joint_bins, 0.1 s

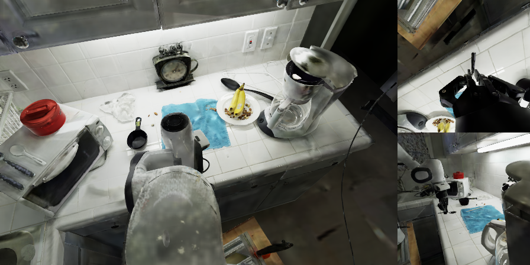R joints -23 -22 4 -162 0 144 24, 353 -127 55, 5 -5 -100, 66 75 0, 14. Camera 20 -25 817, 51 -24 -83, -46 -89 -2

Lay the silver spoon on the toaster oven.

131 125 129 130 129 123 128 0
